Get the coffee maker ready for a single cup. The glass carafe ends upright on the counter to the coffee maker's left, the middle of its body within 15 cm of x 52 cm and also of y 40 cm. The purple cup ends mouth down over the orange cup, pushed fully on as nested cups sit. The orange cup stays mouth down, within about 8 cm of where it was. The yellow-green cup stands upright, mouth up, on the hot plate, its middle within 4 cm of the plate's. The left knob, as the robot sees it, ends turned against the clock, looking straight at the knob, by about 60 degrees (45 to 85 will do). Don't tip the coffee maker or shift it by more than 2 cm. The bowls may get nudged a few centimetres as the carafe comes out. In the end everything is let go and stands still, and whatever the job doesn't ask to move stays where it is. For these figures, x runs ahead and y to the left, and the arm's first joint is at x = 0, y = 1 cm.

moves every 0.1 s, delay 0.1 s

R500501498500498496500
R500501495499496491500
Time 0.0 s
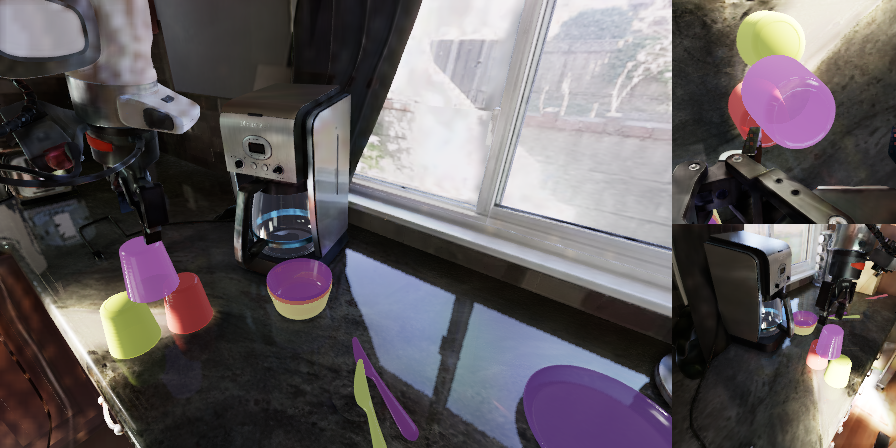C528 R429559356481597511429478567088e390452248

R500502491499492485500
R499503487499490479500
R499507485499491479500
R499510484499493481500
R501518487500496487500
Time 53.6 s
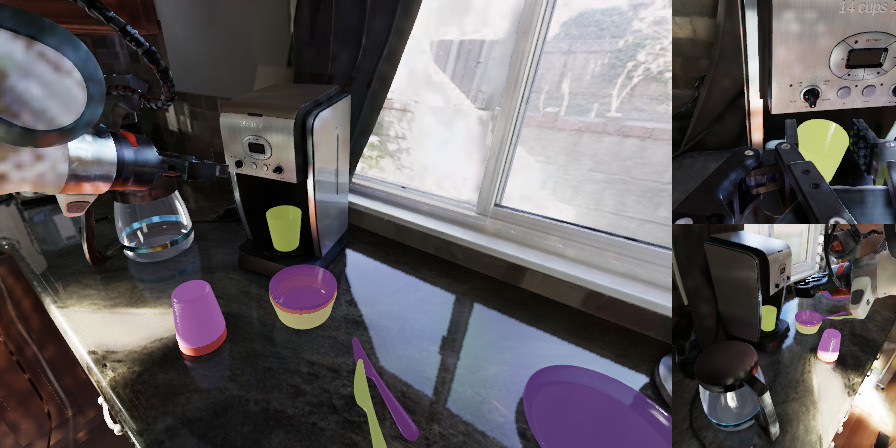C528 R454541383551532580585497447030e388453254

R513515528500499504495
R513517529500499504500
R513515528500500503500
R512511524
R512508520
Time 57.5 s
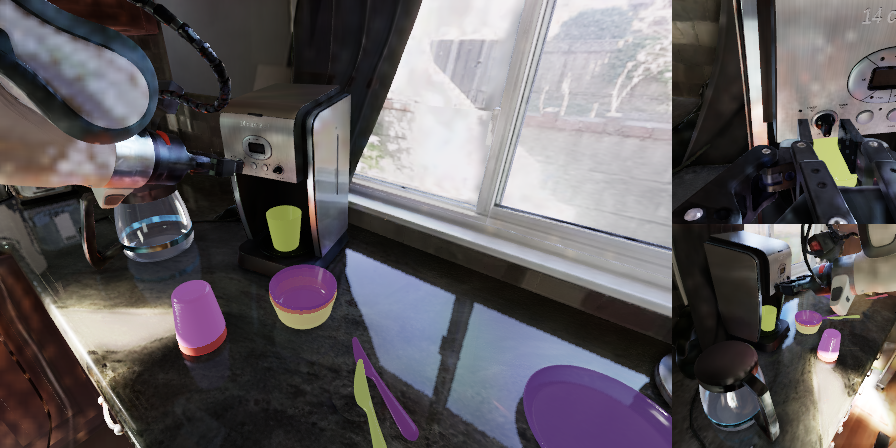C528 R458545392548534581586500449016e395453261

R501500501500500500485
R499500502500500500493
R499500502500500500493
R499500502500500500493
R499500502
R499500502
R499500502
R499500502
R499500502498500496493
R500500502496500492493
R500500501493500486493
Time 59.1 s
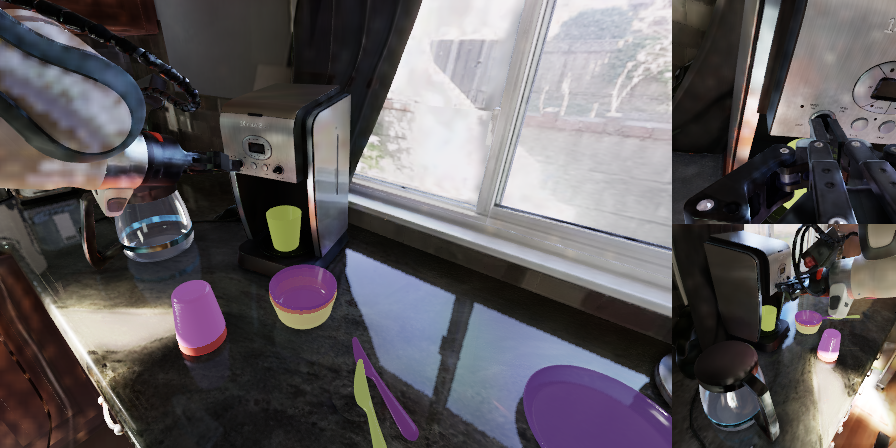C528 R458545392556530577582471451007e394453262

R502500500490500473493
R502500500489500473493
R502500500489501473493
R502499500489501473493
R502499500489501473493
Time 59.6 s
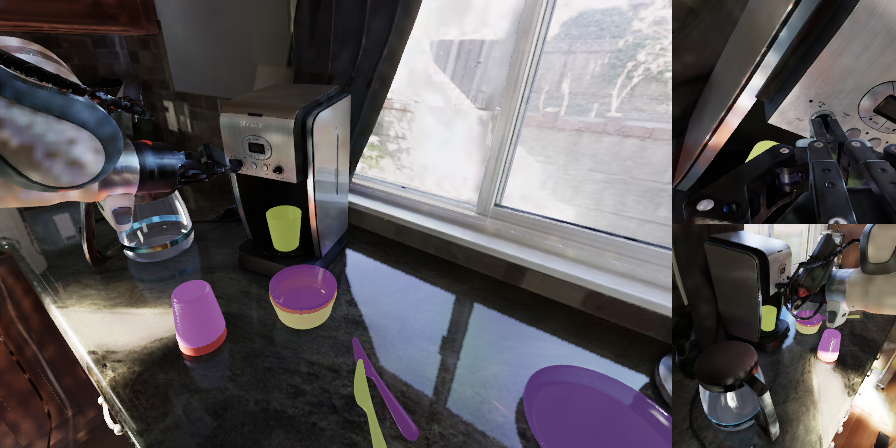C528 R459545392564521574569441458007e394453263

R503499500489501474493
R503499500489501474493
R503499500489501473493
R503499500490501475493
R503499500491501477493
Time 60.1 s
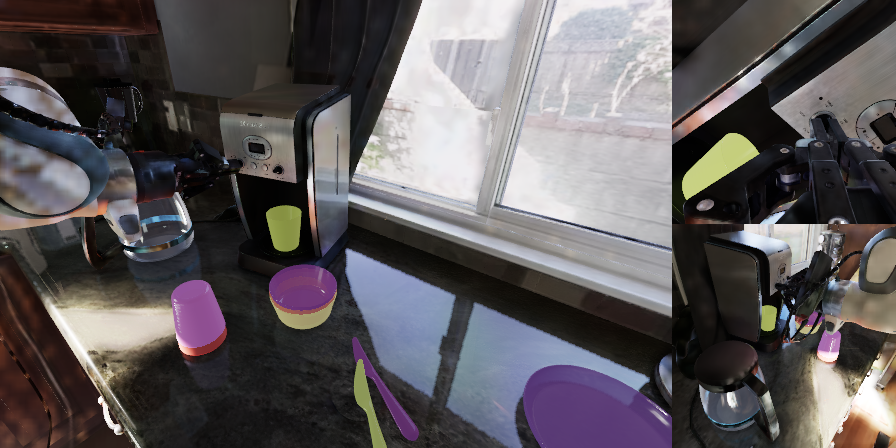C528 R459545392568510573545417468007e395454265

R502499498494502484493
R501499496496502490493
R501499496498501494521
R501499496499501495521
R501499496499501496520
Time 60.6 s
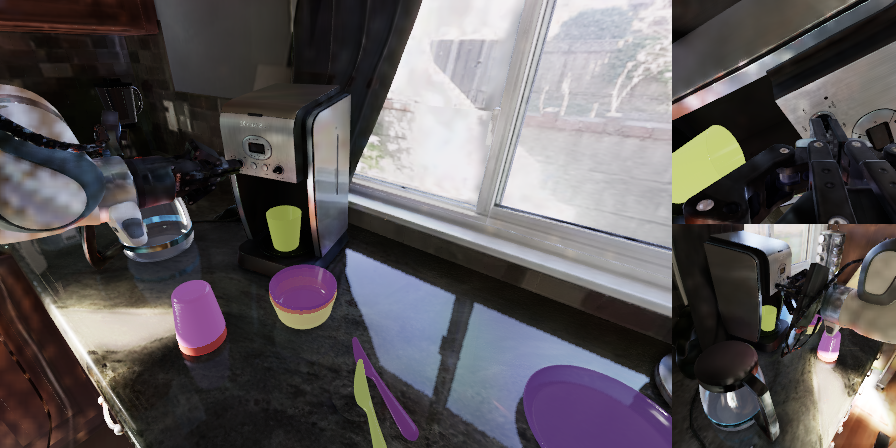C528 R458544392569506572539412471021e396454266

R502500495499502496511
R504501495498502496500
R505501494498502496500
R504502494499502497500
R504502495
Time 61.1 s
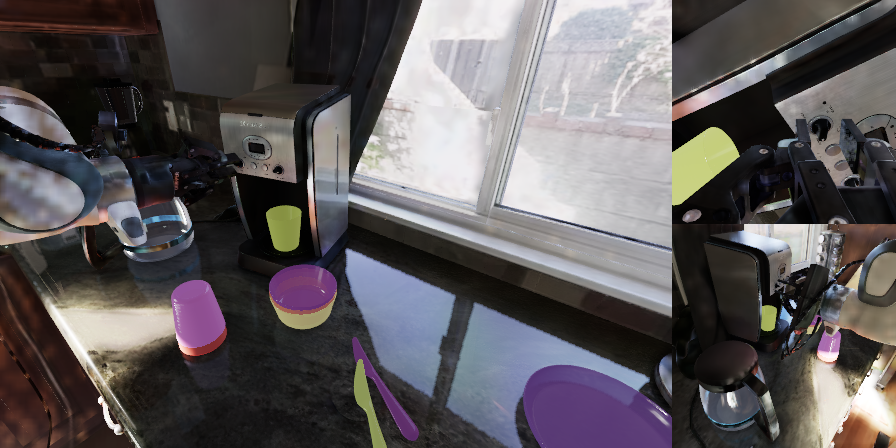C528 R458544392569505572536411472028e396454266

R503502497
R502501499
hold
hold
R495500494
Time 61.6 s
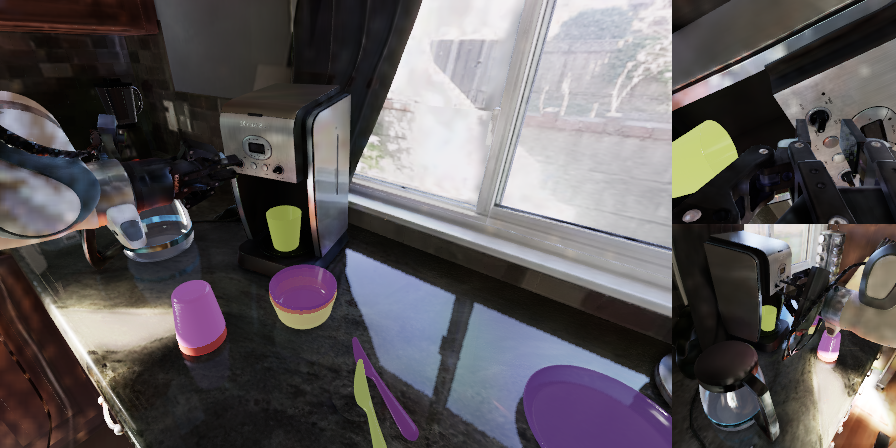C528 R459544391570504571535411472028e395454266

R489500487
R478498476500500501533
R470495467500500500533
R466490465501499499540
R466487465501499499540
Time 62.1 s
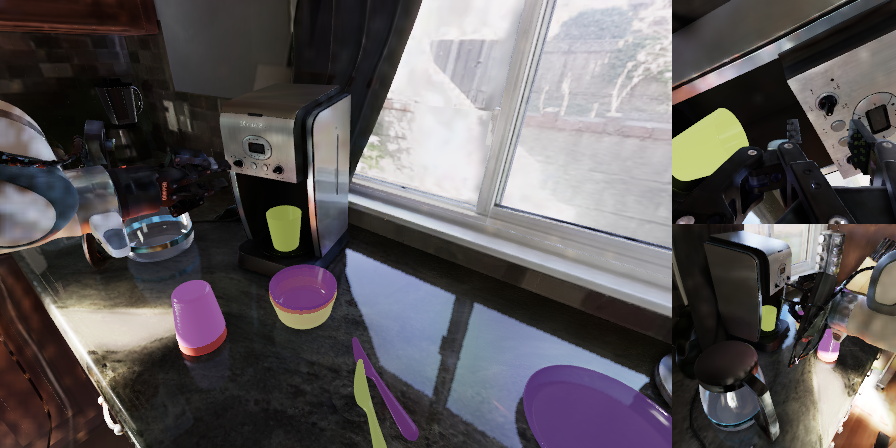C528 R453547385571506570535410473048e391454263

R476487474502499499540
R485489483502499500531
R492492490502499501522
R496494495502499502513
R496496498502499502500
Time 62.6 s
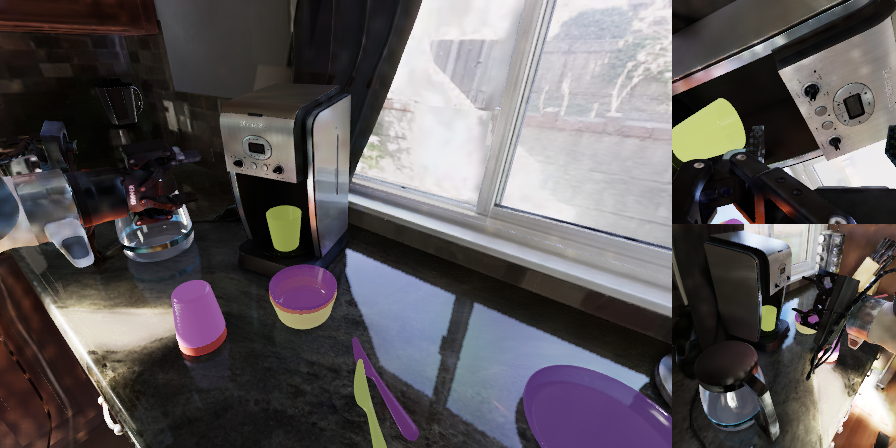C528 R448544379571504570533410472089e384453256

R496497499502498503500
R496497499501498502500
R496497498
R498497499
hold
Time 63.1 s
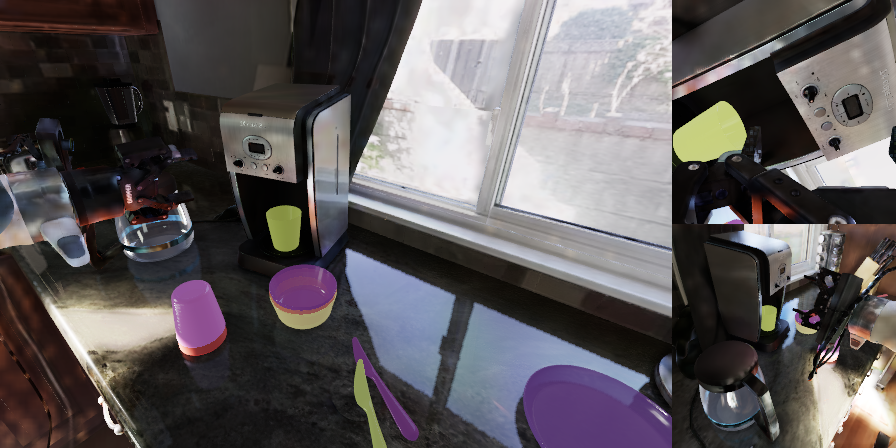C528 R447543378570505571535411472088e383453255

hold
hold
R500502502
R500502502
R500502502
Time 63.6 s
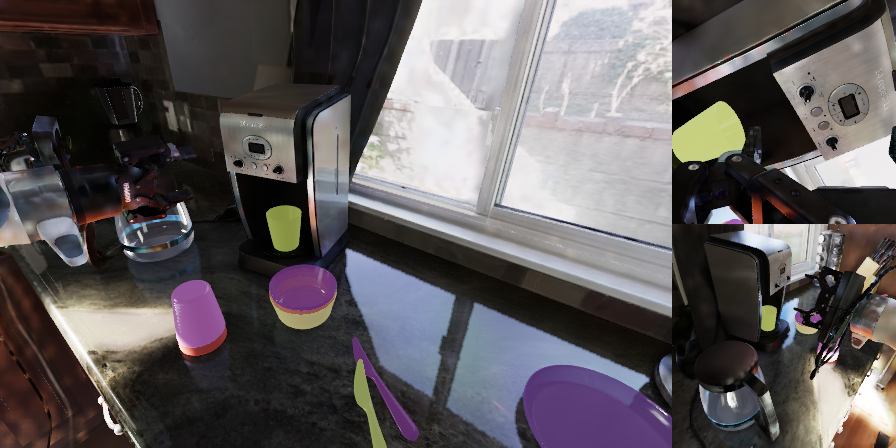C528 R447543378570505571535411472088e383453254

R500502502
R500502501
R501502501
R501502501
R501502501
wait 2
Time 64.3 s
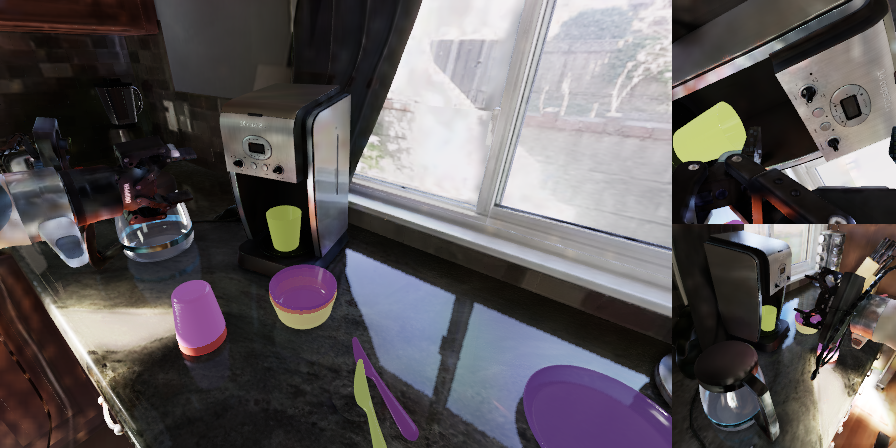C528 R447544378570505572535411472088e383453254

hold
hold
R501498501
R501498501
R500498501
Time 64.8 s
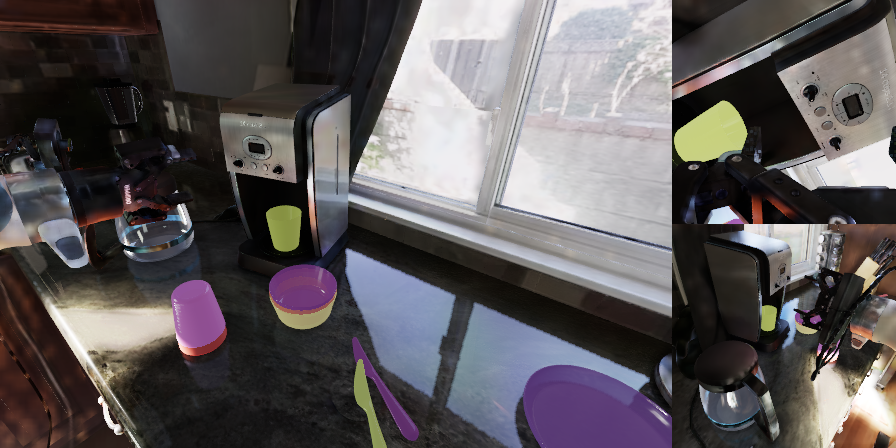C528 R447544378570505572535411472088e383453254

R500498501
hold
hold
hold
hold
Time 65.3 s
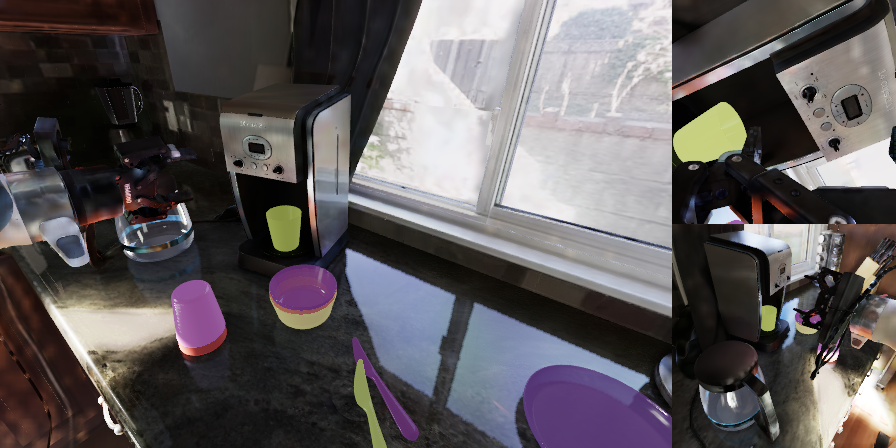C528 R447543378570505572535411472088e383453254

hold
hold
hold
hold
hold
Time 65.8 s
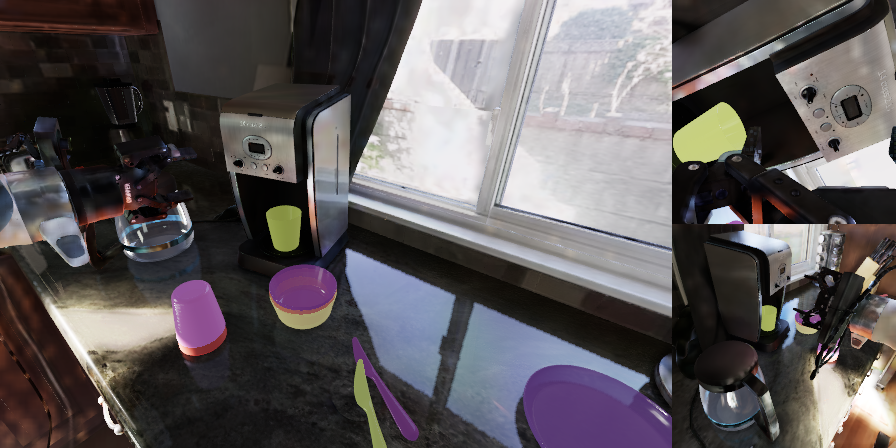C528 R447543378570505572535411472088e383453254

done
